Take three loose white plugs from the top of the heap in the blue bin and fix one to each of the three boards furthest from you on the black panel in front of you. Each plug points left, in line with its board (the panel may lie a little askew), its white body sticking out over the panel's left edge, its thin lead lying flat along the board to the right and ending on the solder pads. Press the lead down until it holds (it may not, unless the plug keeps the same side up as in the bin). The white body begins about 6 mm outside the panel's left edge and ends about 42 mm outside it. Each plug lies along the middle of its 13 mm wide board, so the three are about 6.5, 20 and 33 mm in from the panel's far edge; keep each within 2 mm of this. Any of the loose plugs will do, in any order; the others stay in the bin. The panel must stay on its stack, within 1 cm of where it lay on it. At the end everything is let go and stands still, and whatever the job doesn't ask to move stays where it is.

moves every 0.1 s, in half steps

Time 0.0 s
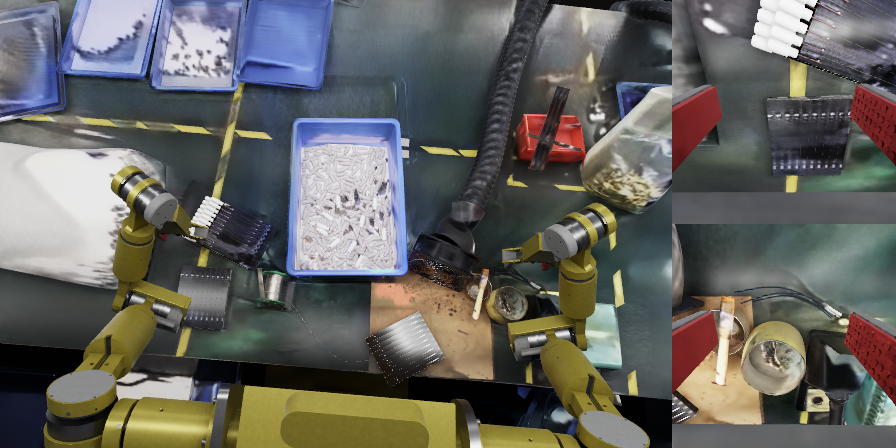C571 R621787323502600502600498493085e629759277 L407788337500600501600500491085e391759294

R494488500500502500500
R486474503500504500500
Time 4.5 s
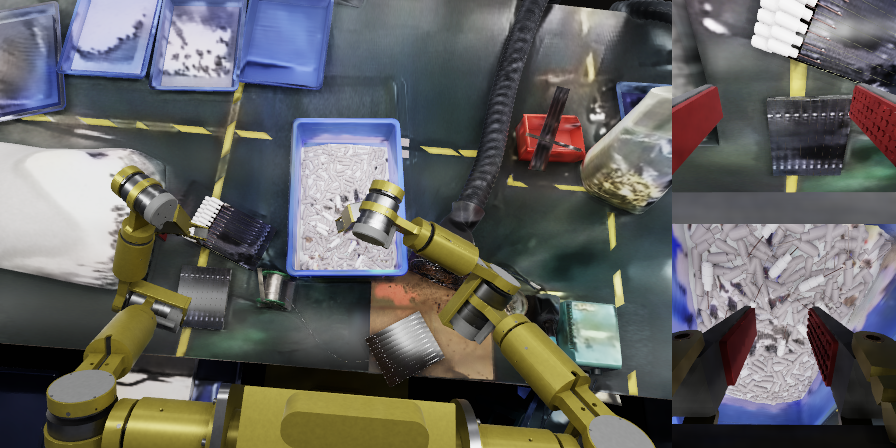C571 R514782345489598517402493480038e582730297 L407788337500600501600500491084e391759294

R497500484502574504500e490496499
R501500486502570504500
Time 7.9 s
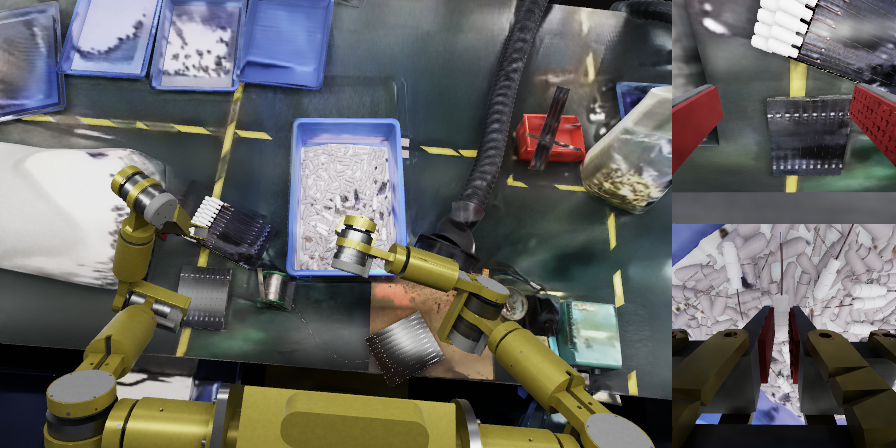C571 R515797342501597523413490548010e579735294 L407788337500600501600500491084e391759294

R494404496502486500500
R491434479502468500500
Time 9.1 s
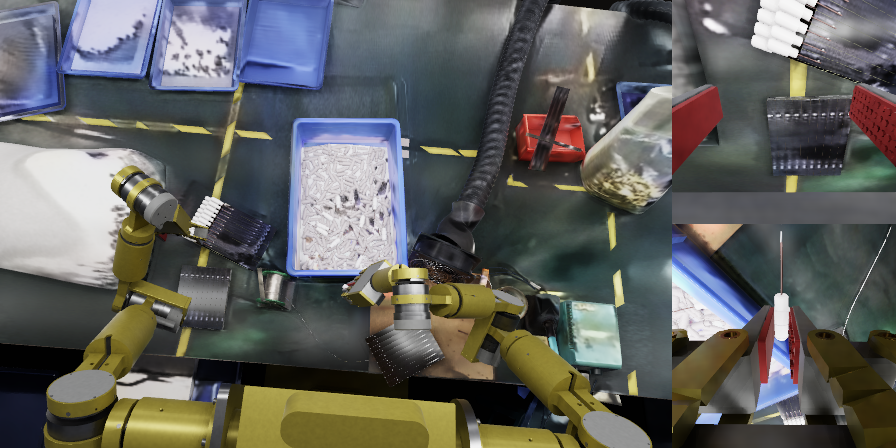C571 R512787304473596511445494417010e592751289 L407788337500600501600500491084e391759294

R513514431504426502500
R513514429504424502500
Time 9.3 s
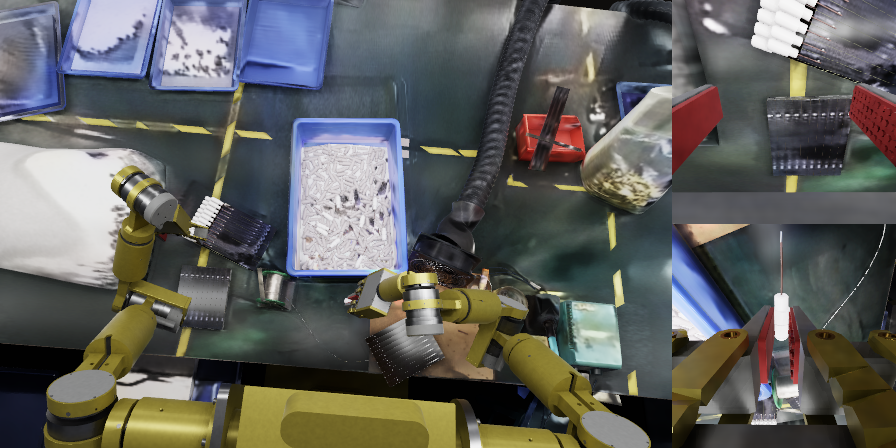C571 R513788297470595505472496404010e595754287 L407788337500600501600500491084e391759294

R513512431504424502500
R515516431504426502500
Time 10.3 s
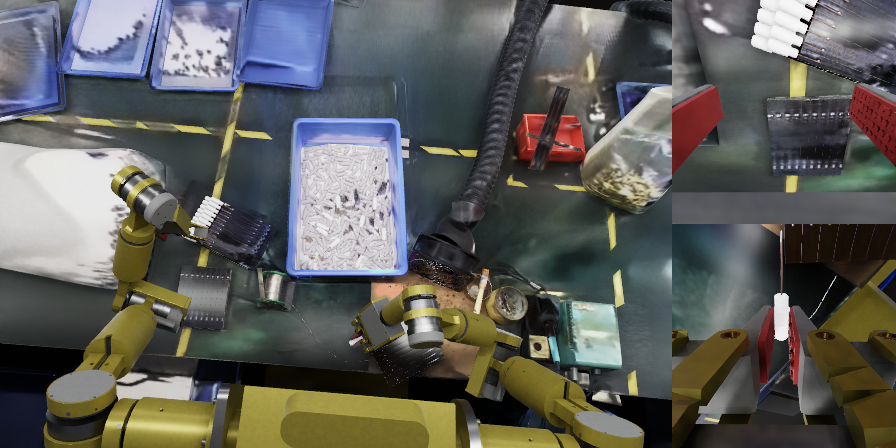C571 R517803277472595486543499410010e595768273 L407788337500600501600500491084e391759294

Re491508489
hold
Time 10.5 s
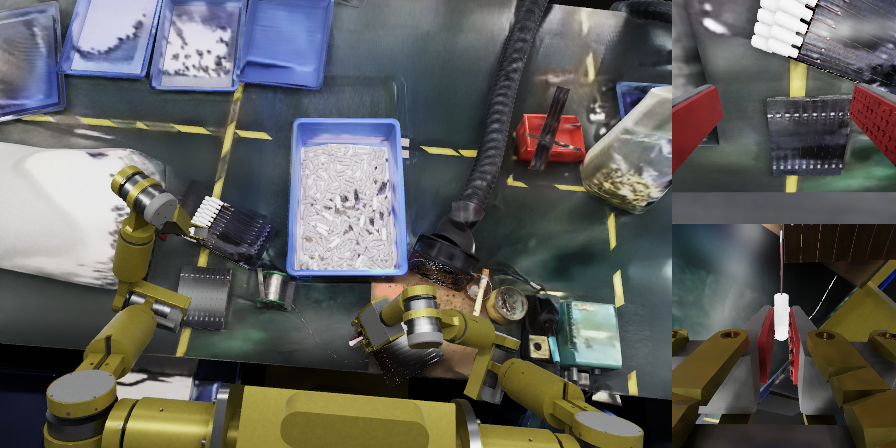C571 R517803277472595486543499410010e594769272 L407788337500600501600500491084e391759294

hold
hold
R506504494500496500500
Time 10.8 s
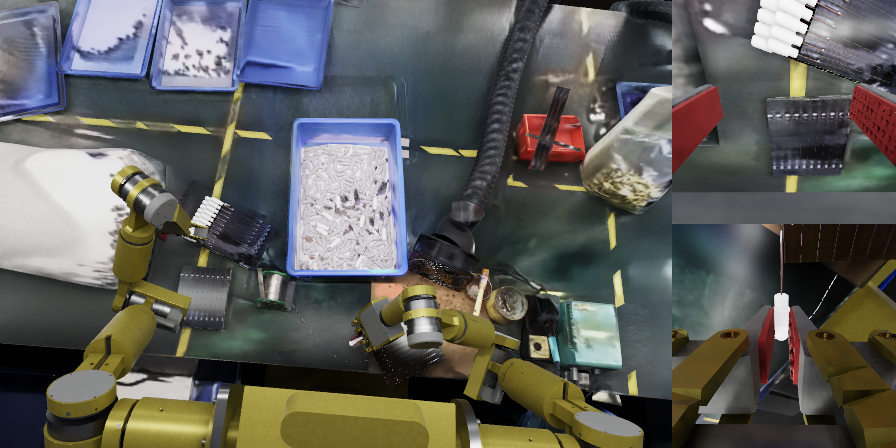C571 R517803277472595486544499410010e595769272 L407788337500600501600500491084e391759294

R513510489500492500500
R511522491
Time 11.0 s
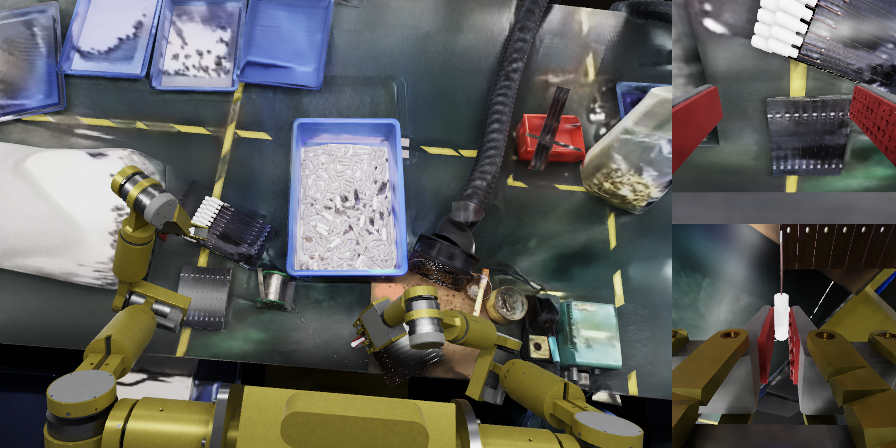C571 R518805276473595485546499411010e596770271 L407788337500600501600500491084e391759294

R506532496e500524468
R502536498e495526462
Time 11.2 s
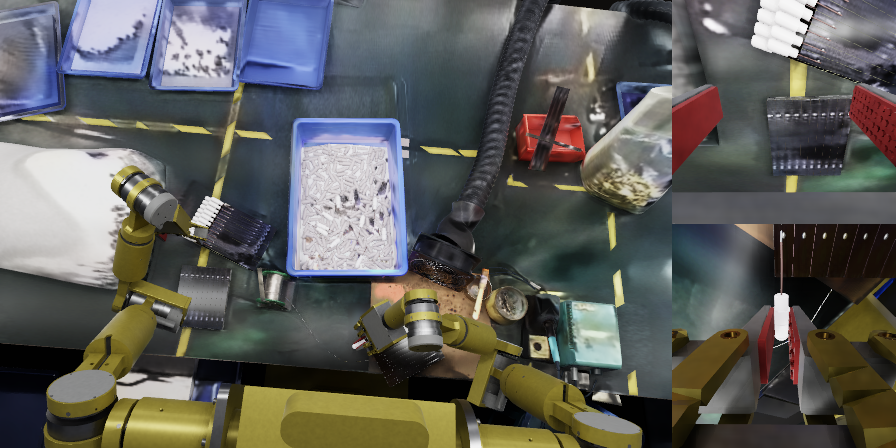C571 R519808276473595485547499412010e596772268 L407788337500600501600500491084e391759294

R500534496
R502524498
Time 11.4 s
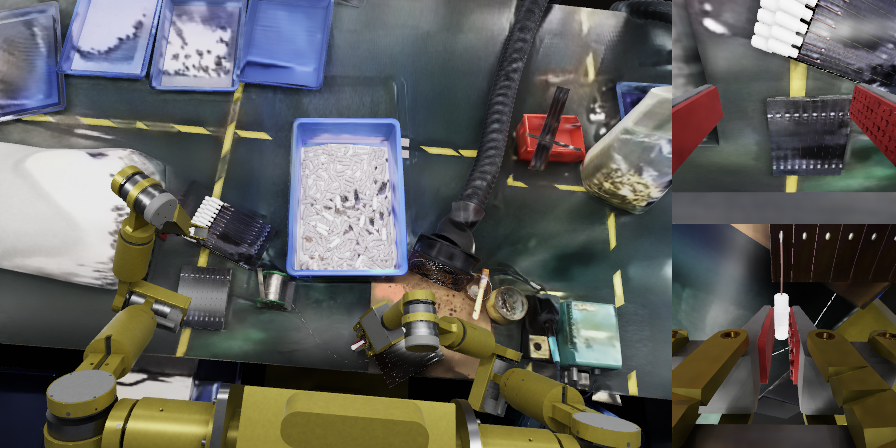C571 R518811275472595485546499411010e597773265 L407788337500600501600500491084e391759294

R502512498
R500506500500498500509e482512477
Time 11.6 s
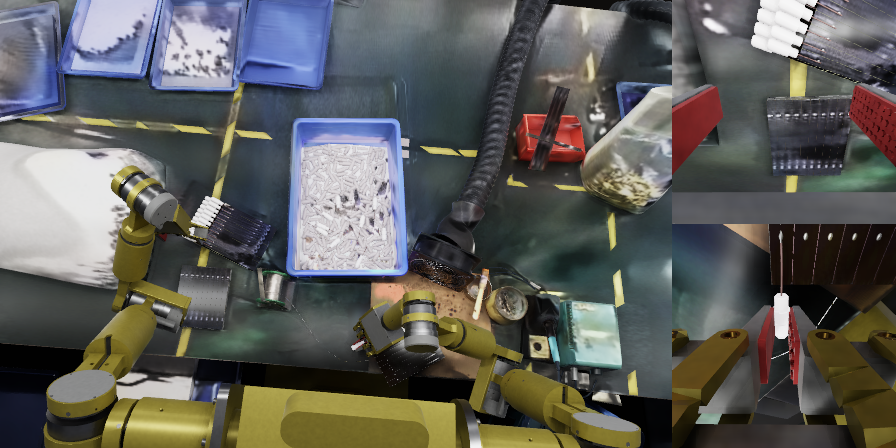C571 R519812275473595485547499412011e597774264 L407788337500600501600500491084e391759294

R500502502500498500509e476512474
R498500498500500500507
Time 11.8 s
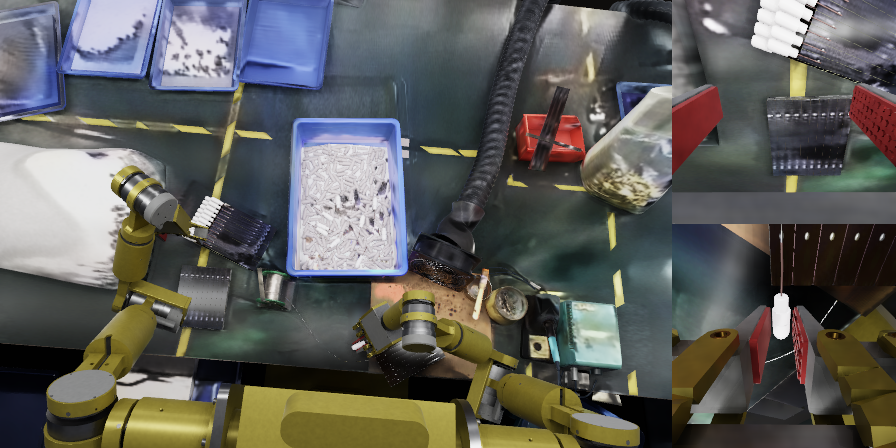C571 R519813275473595485547499412017e595775262 L407788337500600501600500491084e391759294

hold
hold
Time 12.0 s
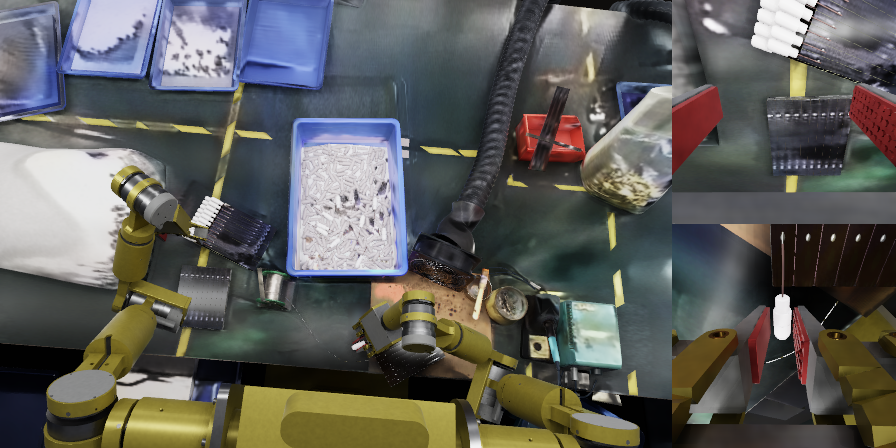C571 R519813276473595485547499412017e595775262 L407788337500600501600500491084e391759294

hold
R502488500
R504474502
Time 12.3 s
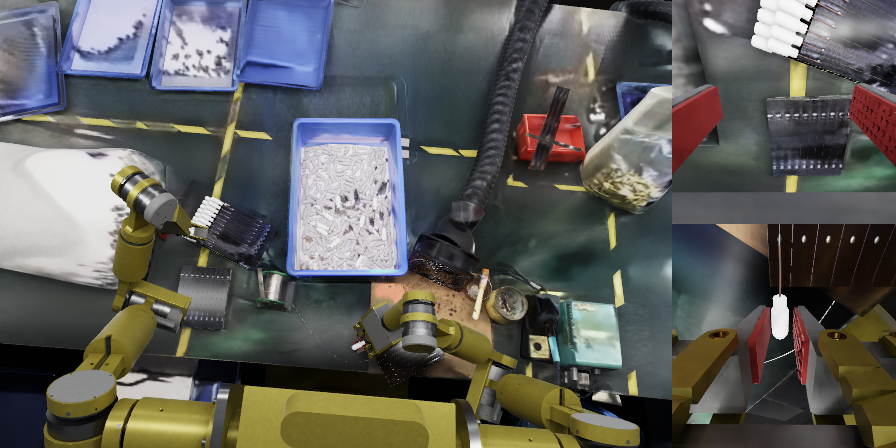C571 R519811275473595485547499412017e594775262 L407788337500600501600500491084e391759294

R517470511500500500491
R531474520500502500491
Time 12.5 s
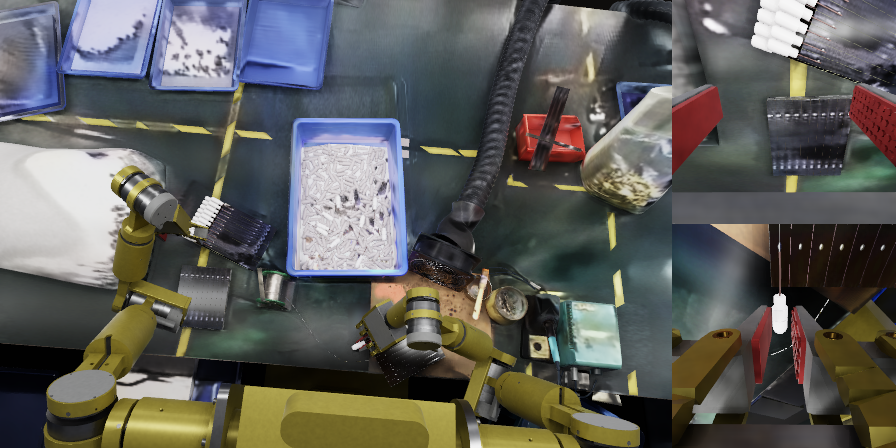C571 R521808277473595484547499412010e594774263 L407788337500600501600500491084e391759294

R529492516500502500486e510502497
R521510513e511508489
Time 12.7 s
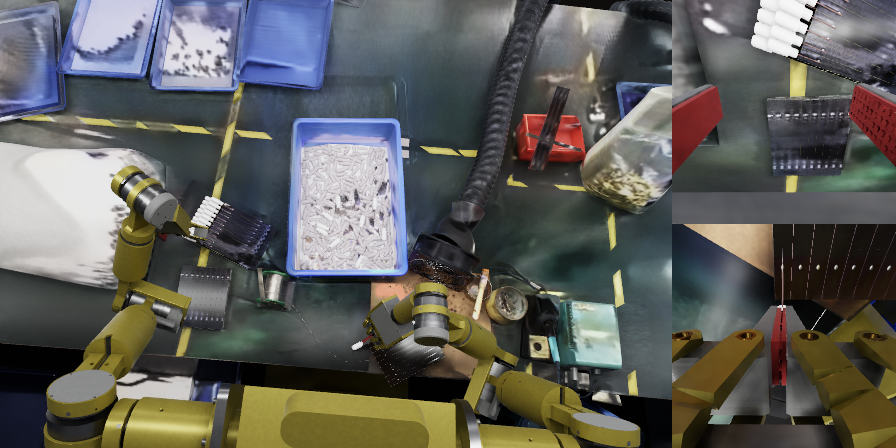C571 R523807278473595485547499412000e594774264 L407788337500600501600500491084e391759294

R510520505
R504524502
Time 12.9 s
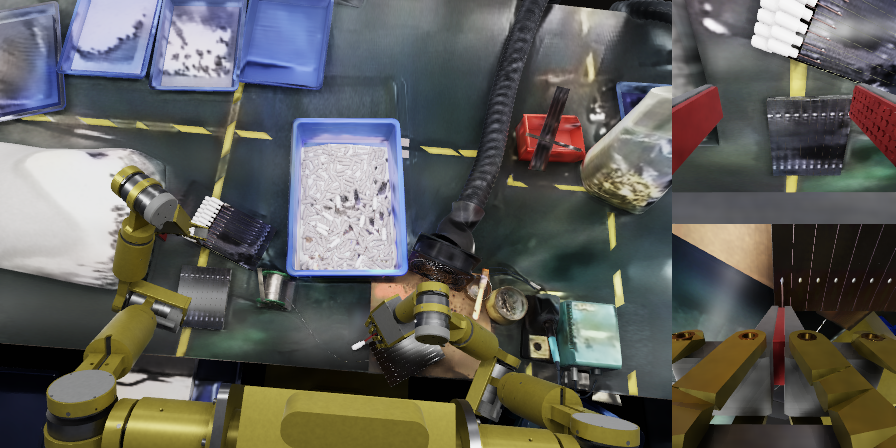C571 R525809279473595485547499412000e596775262 L407788337500600501600500491084e391759294

R502520498
R502514498
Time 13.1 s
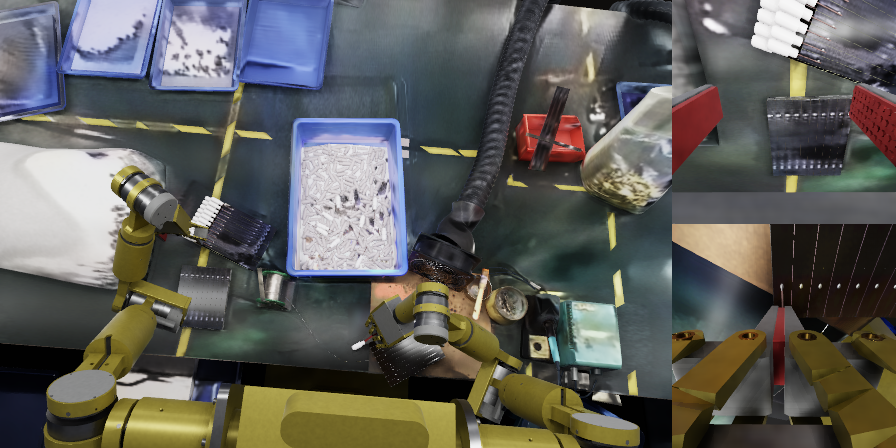C571 R525811279473595485546499411000e597776261 L407788337500600501600500491084e391759294

R500508500
hold
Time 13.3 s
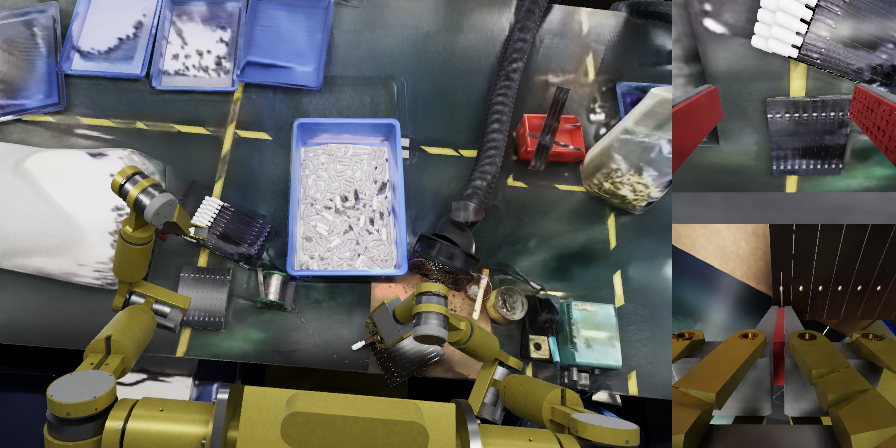C571 R525812279473595485546499411000e598776261 L407788337500600501600500491084e391759294

hold
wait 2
R500486500
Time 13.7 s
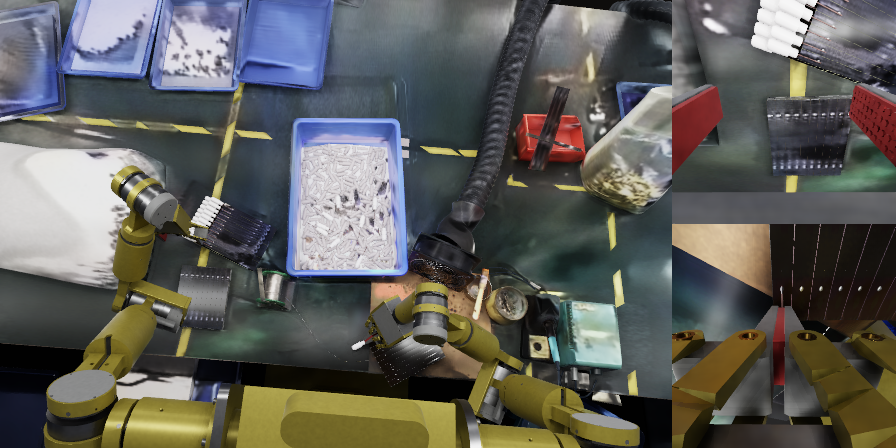C571 R525812279473595485546499411000e597776261 L407788337500600501600500491084e391759294

R500470500
R497440520500516500514
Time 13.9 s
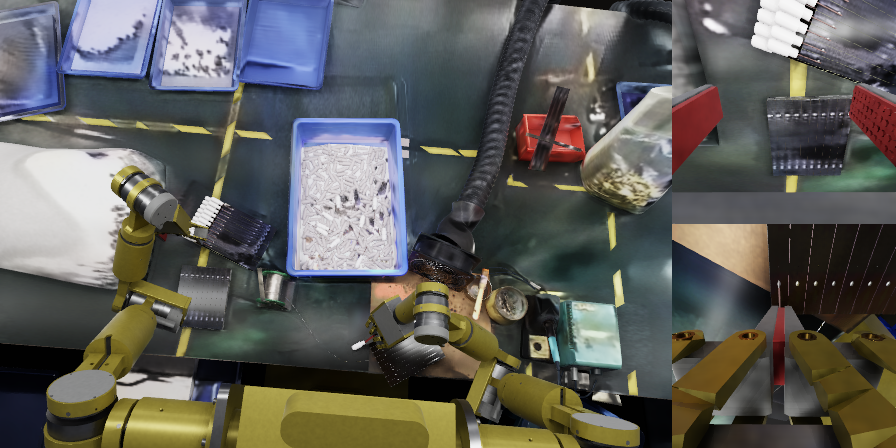C571 R526808279474595485544498410000e595775263 L407788337500600501600500491084e391759294

R497418540500532500508
R491430567500550500514
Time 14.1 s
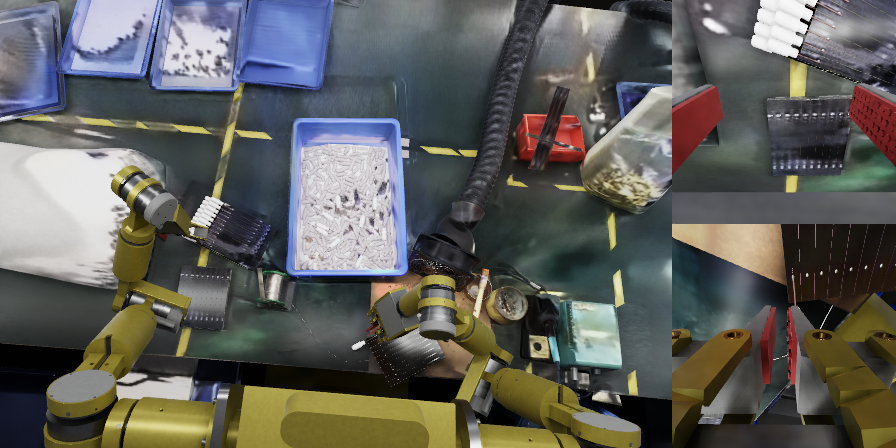C571 R525799285472595489530498405008e590772266 L407788337500600501600500491084e391759294

R490448587500566500507
R491458597498574498515e480468535
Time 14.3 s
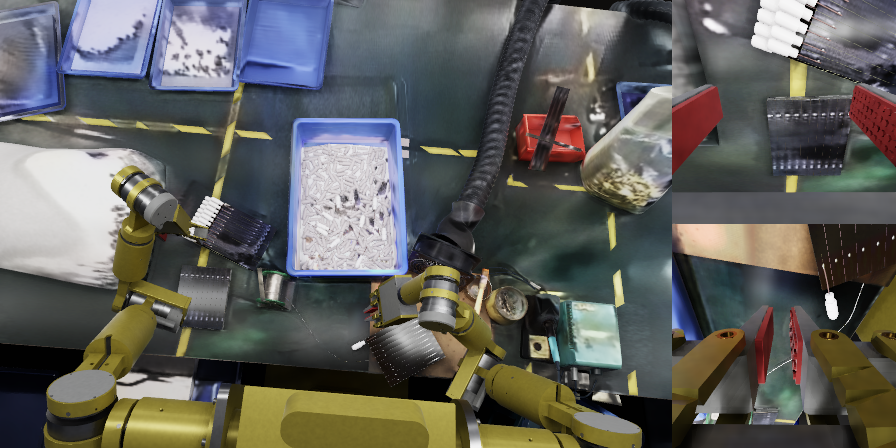C571 R524794295471595496503497400014e586769269 L407788337500600501600500491084e391759294

R491460605498580498512e485462543
R495466605500580498517
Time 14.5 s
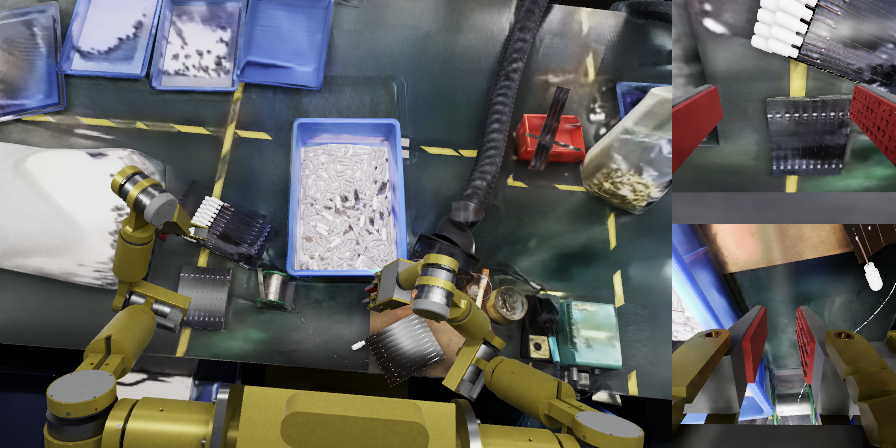C571 R524791306472596505472497404024e584765273 L407788337500600501600500491084e391759294

R493470605498582498512
R493480603496580498512
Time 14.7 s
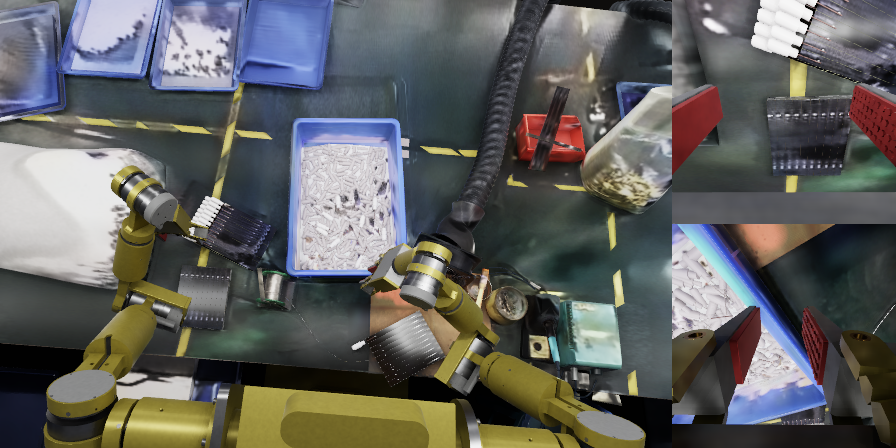C571 R523789314475596511450496414031e581762275 L407788337500600501600500491084e391759294

R491486605498582500506e506448554
R495498603498580500500
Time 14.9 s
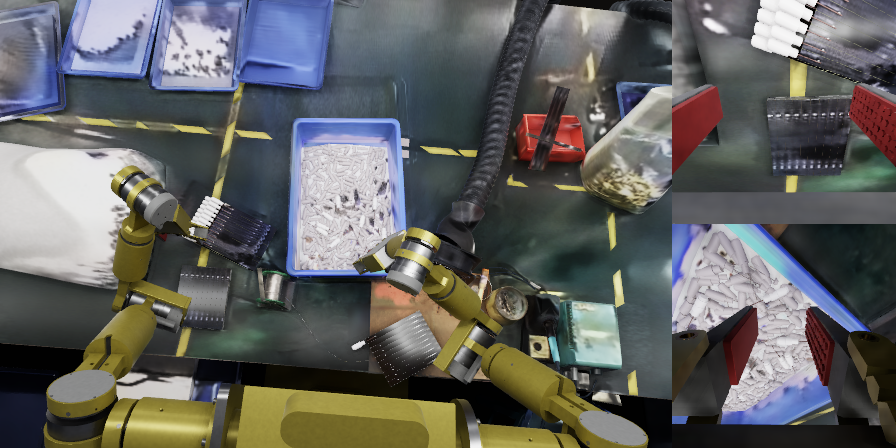C571 R522787329480596518420495441036e581756281 L407788337500600501600500491084e391759294

R499504606498580498500
R495508605498580498500e508422560
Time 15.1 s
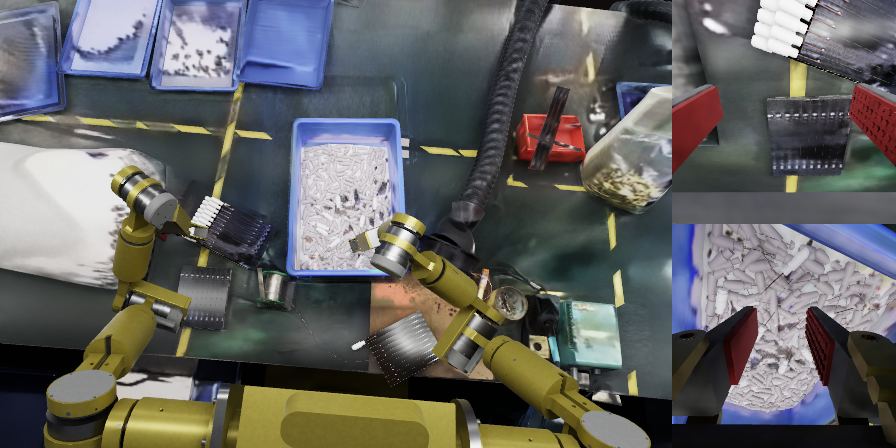C571 R521788340487597522405494469036e581749287 L407788337500600501600500491084e391759294

R497514604498578498500e508406562
R502508592498568498500
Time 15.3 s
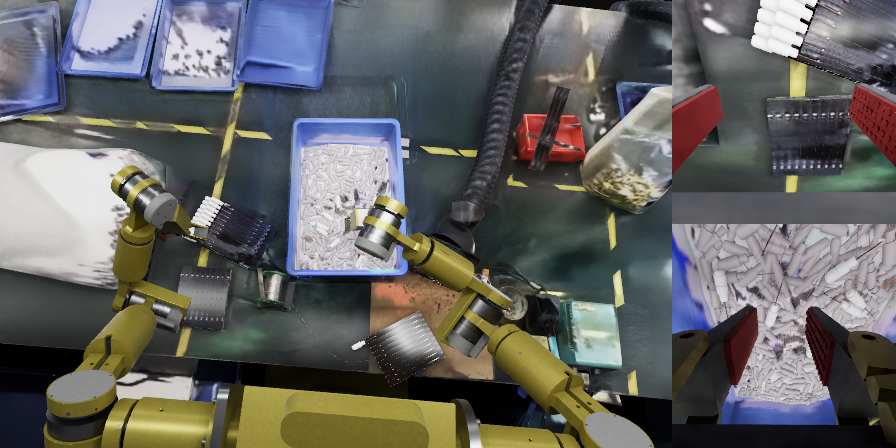C571 R521790351494597524400494498036e582739293 L407788337500600501600500491084e391759294

R501506572498554498500
R499522548500534500500
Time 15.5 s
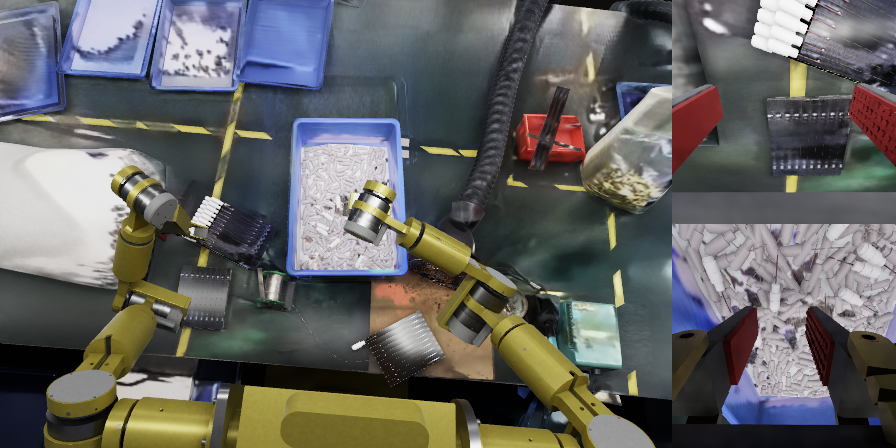C571 R520791356497597524401494513036e581731296 L407788337500600501600500491084e391759294

R508538528502518498500
R505552508500508500500
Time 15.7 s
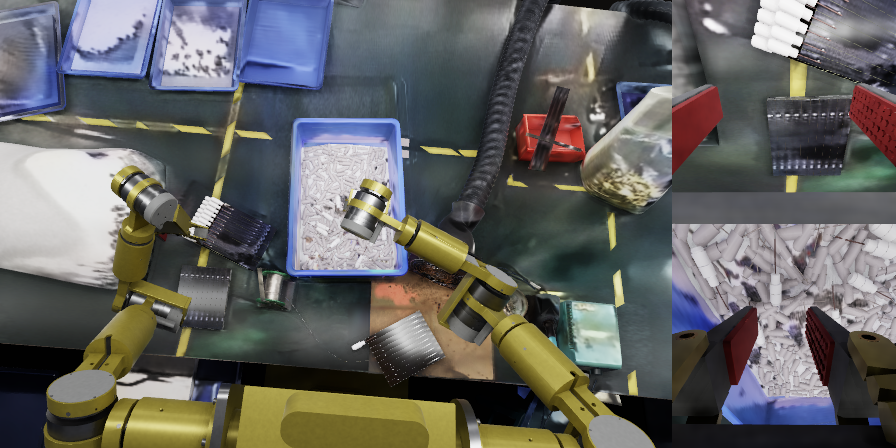C571 R520796360500597525402494520036e581730297 L407788337500600501600500491084e391759294

R502552502
R502538500
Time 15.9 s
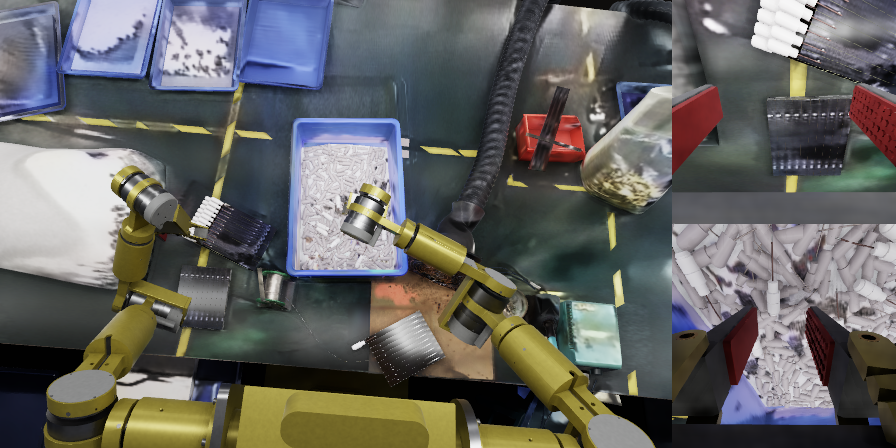C571 R520800360499597525402494520036e581732296 L407788337500600501600500491084e391759294

R502518498
R500506500
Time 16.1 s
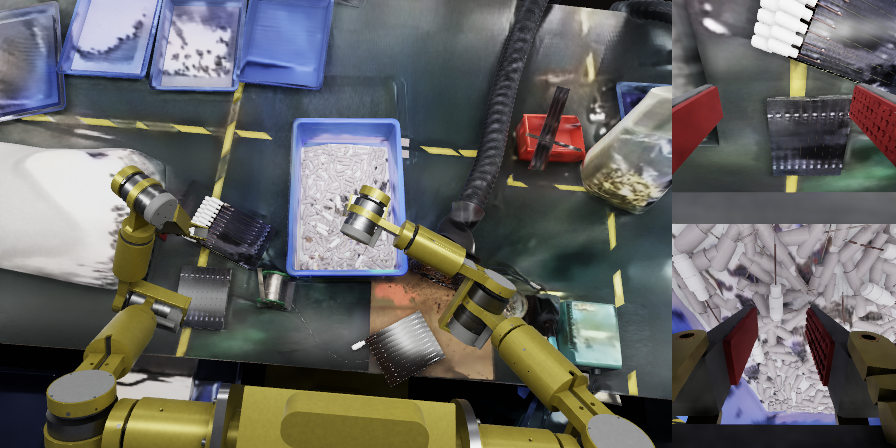C571 R521802360499597524402494521036e581733296 L407788337500600501600500491084e391759294

hold
hold
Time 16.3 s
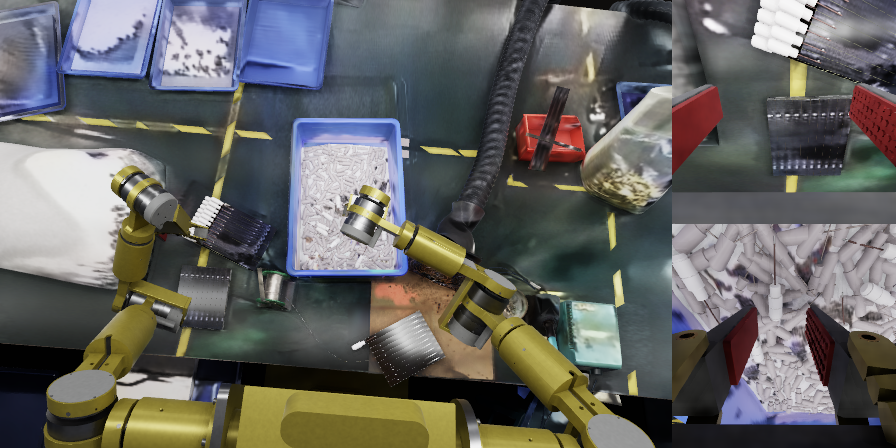C571 R521802360499597524402494521036e581733296 L407788337500600501600500491084e391759294

hold
R504514502500500498493
R508526503500502498493
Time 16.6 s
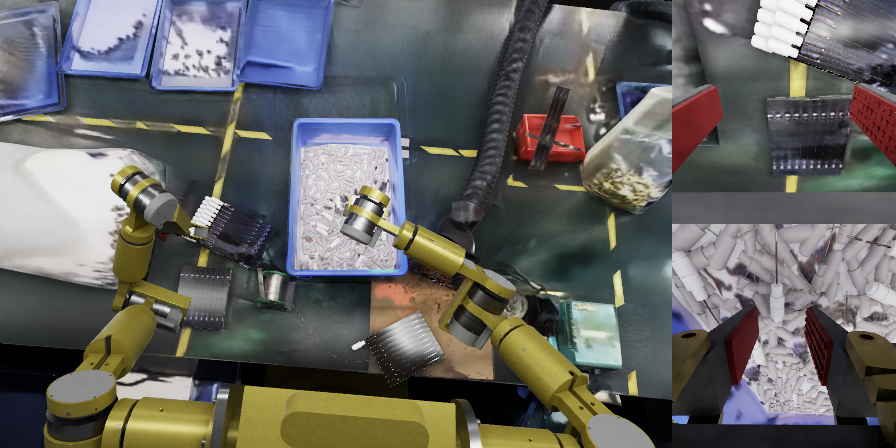C571 R521804360500597525402495521031e581734296 L407788337500600501600500491084e391759294

R506534504500502500490
R504540504
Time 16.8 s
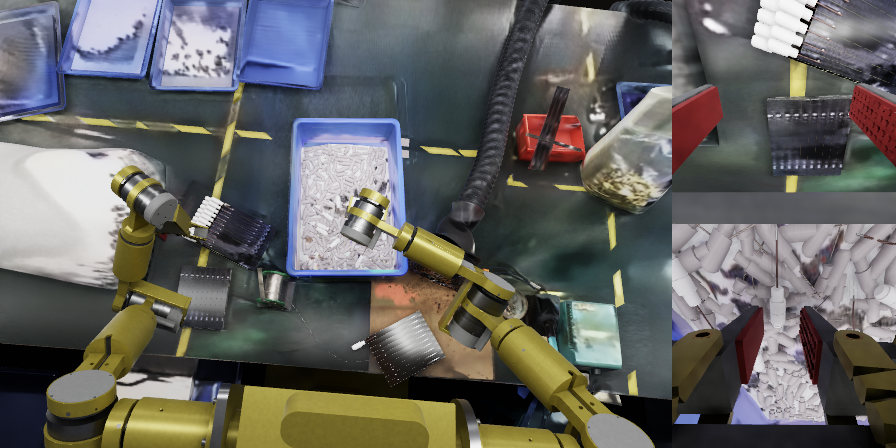C571 R521808360500597525402494521026e581735295 L407788337500600501600500491084e391759294

R504530500
R502516498e489516489
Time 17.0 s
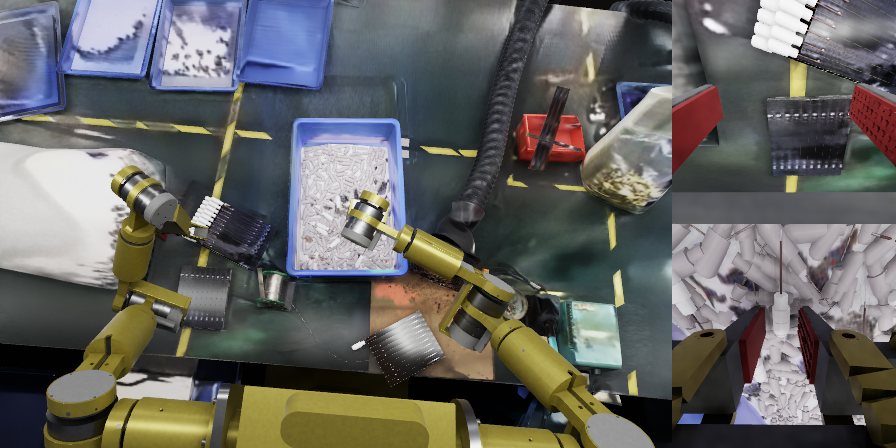C571 R522810360500597525403495522024e582736295 L407788337500600501600500491084e391759294

R500508500500500498492e487512489
R498504496498500500492
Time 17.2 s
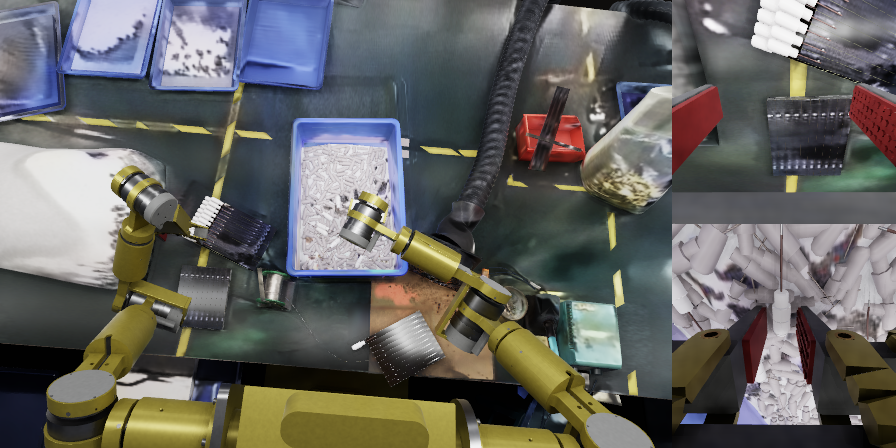C571 R522811361501597525402495521019e580738293 L407788337500600501600500491084e391759294

R500500500500500500488
R500502500500500500494
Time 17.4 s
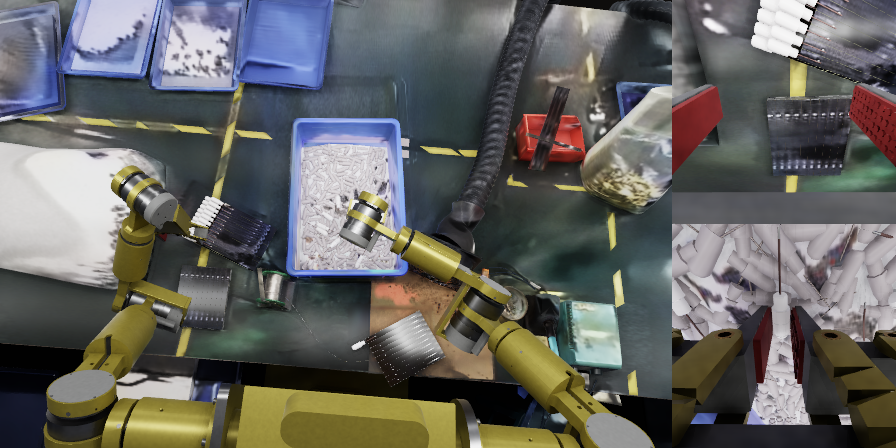C571 R521811361500597525402495521012e580738293 L407788337500600501600500491084e391759294

hold
hold
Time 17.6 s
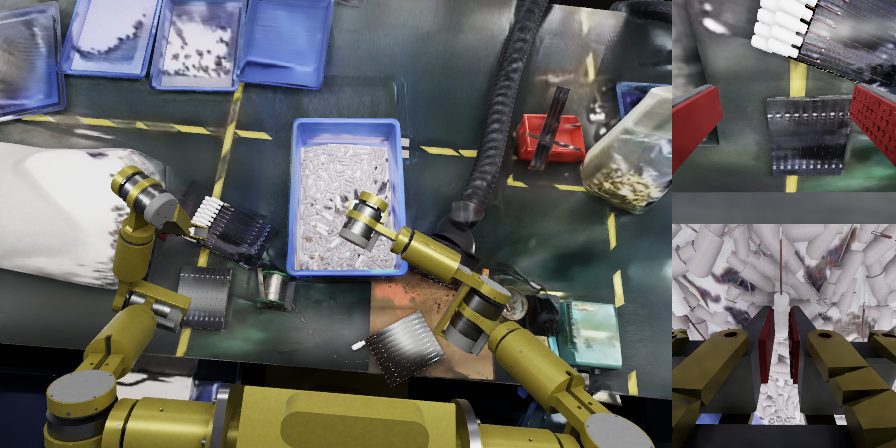C571 R521811361500597525402495521010e580738293 L407788337500600501600500491084e391759294

hold
hold
R502486498500498500500
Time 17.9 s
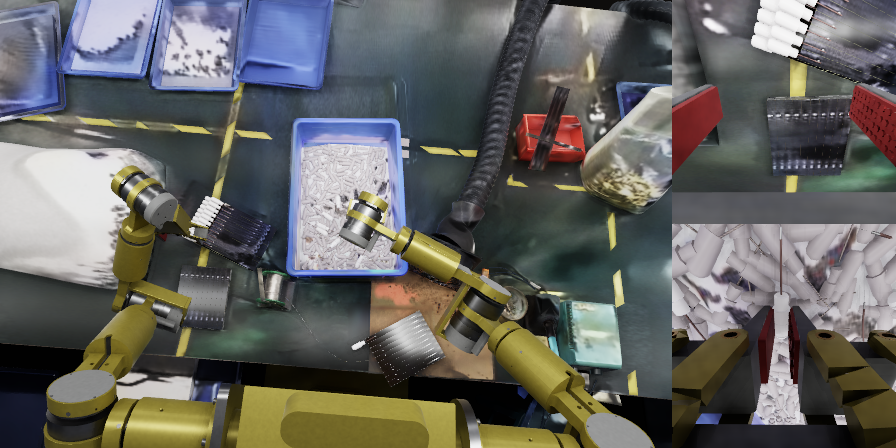C571 R522811360500597525402495521010e580737293 L407788337500600501600500491084e391759294

R502470496500496500500
R499438480500484500500
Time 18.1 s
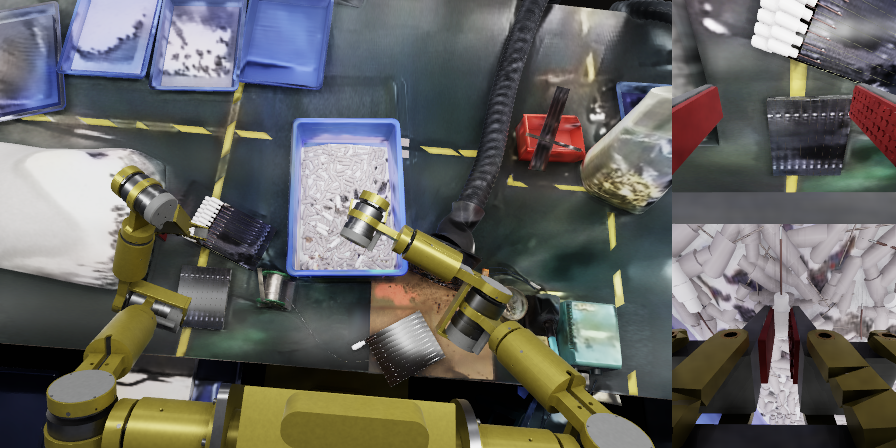C571 R522807359500597524402496518010e581737294 L407788337500600501600500491084e391759294

R500414466502474500500
R498424436504452502500
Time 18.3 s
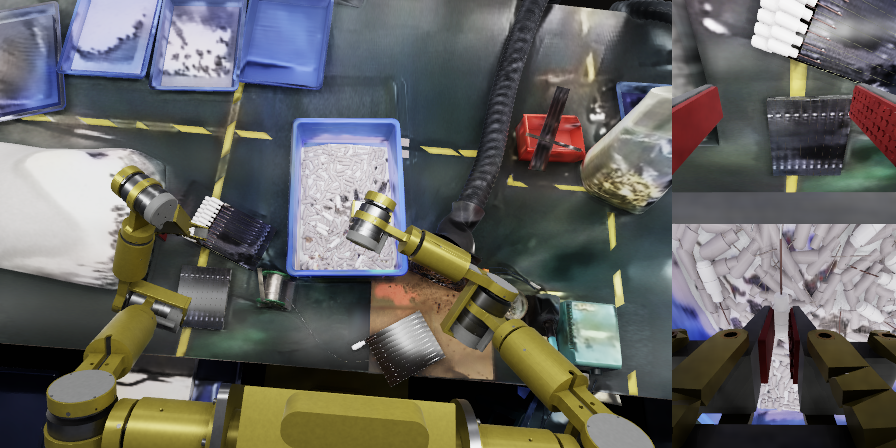C571 R522799356498597525401495510010e584737295 L407788337500600501600500491084e391759294

R498442406504430502500
R502462390504422502500e553552484
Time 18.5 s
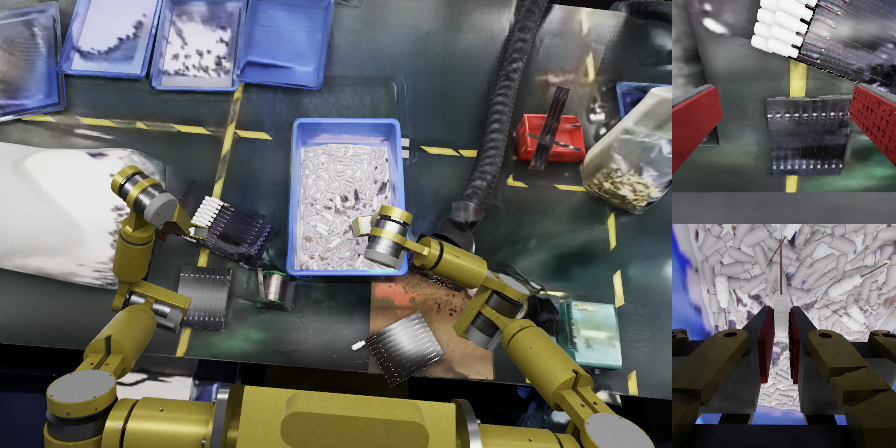C571 R521791343489596524403495476010e592741294 L407788337500600501600500491084e391759294

R498466388504420502500e541550479
R500482382502418502500
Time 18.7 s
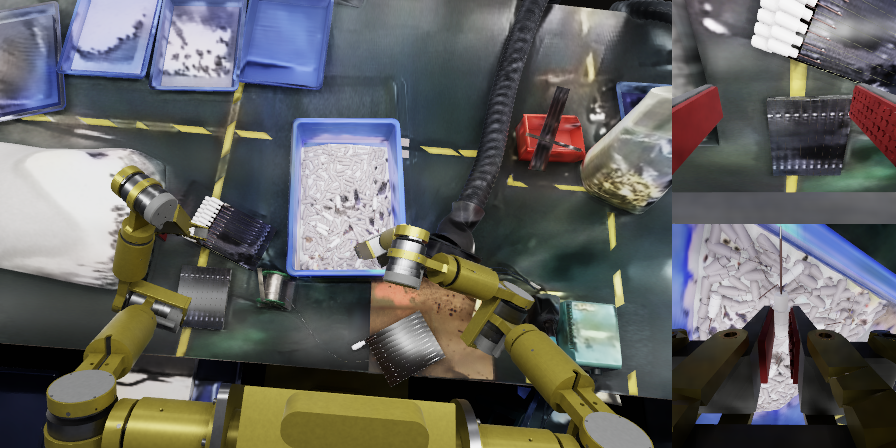C571 R521788331481596521416495447010e596746292 L407788337500600501600500491084e391759294

R500488382502418504500
R504500381502418504500e530542474
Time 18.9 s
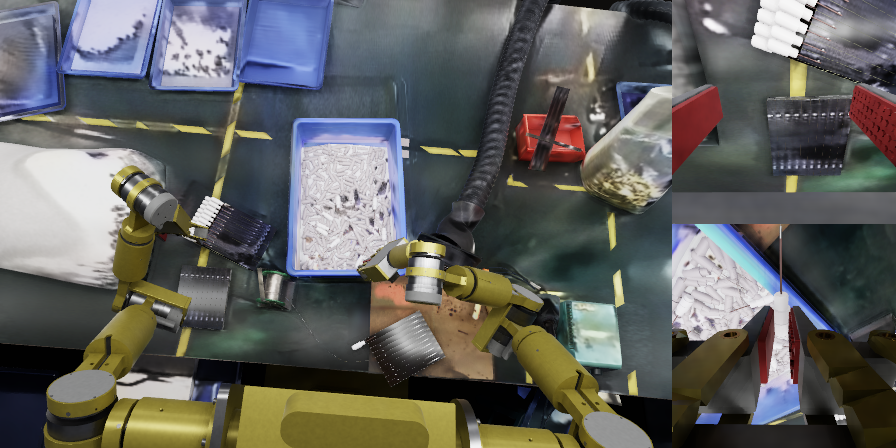C571 R521787318474595515437495422010e601749291 L407788337500600501600500491084e391759294

R502508386502420502500e514548467
R500518378500420504500
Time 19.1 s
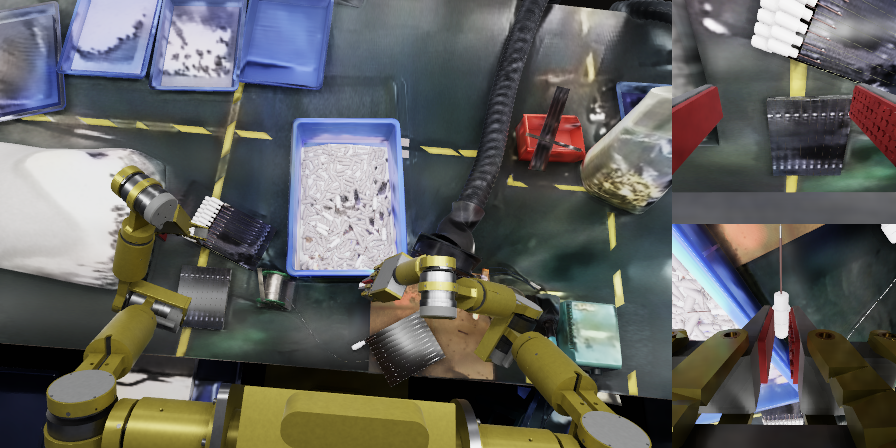C571 R521788305470595507464495407010e603754288 L407788337500600501600500491084e391759294

R500522382500420506500
R504528381500418504500e502542466
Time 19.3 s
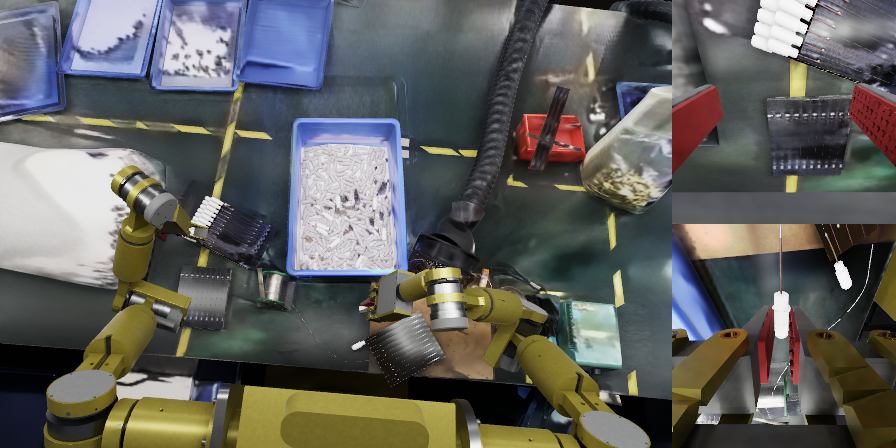C571 R522790295468595499488495401010e606756286 L407788337500600501600500491084e391759294

R504526381500418502500e501520482
R499536394500430504500
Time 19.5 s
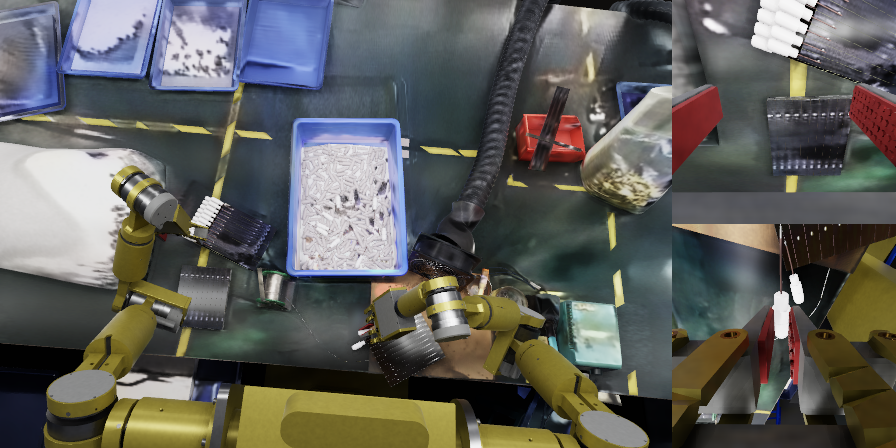C571 R521793282469594488520495402010e605759284 L407788337500600501600500491084e391759294

R506552413502440502500
R498554442498466504500
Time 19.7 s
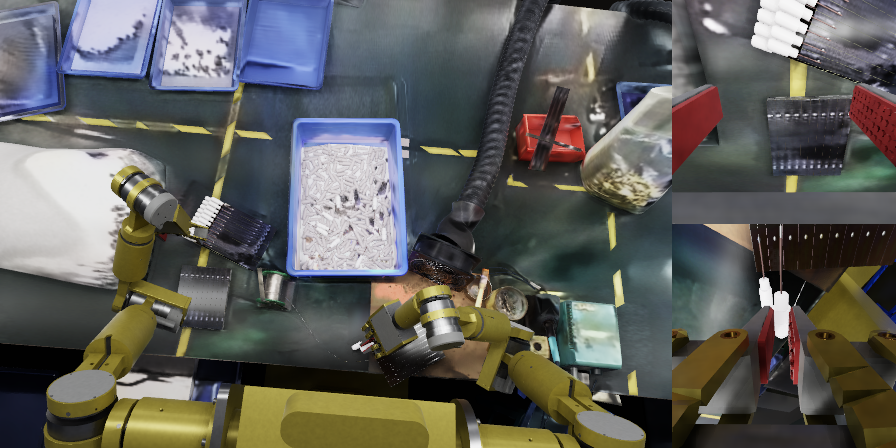C571 R522800272472594481545496411010e601767275 L407788337500600501600500491084e391759294

R494550472498490504500
R501536492e489532455
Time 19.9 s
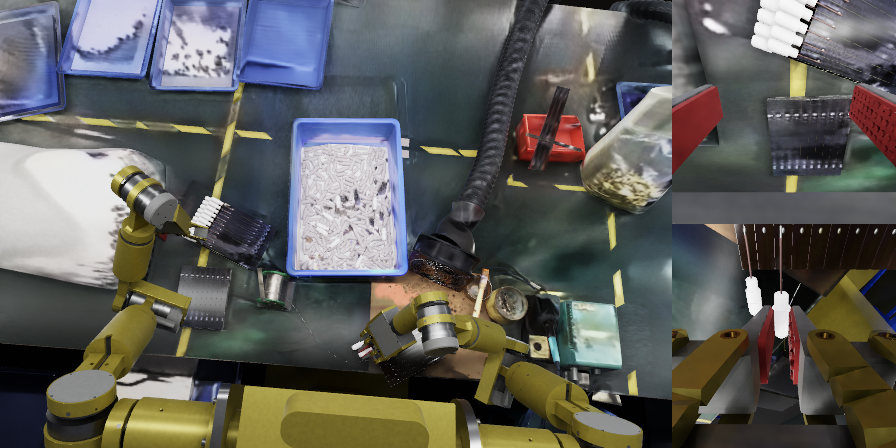C571 R522805270472594481547496412010e600771269 L407788337500600501600500491084e391759294

R502518496
R498506498
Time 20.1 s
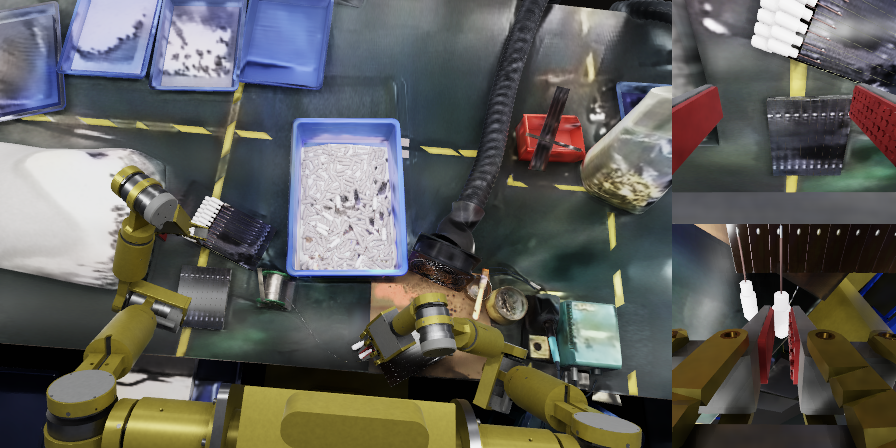C571 R522806270472594480547496412010e600773267 L407788337500600501600500491084e391759294

Re494504494
hold
